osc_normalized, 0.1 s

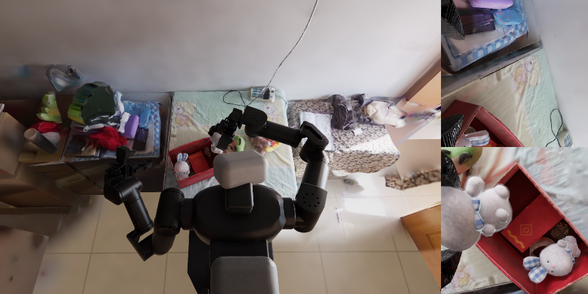R 452 72 239, 15 31 -94, 30 89 34, 69. L 374 448 222, 75 -29 -59, -38 -92 -3, 92. Camera -187 48 1382, 46 1 -89, 0 -100 -1

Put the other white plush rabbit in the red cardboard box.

[0.003, -0.002, -0.004, -0.001, 0.000, -0.004, 0.38, 0.000, 0.000, 0.000, 0.000, 0.000, 0.000, -1.00]
